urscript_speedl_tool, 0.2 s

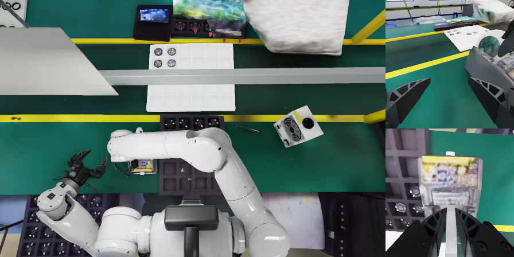R -239 972 134, -2 100 9, -100 -1 -7, 14. L -425 968 101, 28 59 75, 93 2 -37, 90. Camera 1113, 0 97 23, 100 0 0

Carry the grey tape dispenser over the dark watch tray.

speedl(in_tool([-0.001, 0.000, 0.012, 0.00, 0.00, 0.00]), a=5) # right
rq_move(255) # right
speedl(in_tool([0.000, 0.000, 0.000, 0.00, 0.00, 0.00]), a=5) # left
rq_move(0) # left
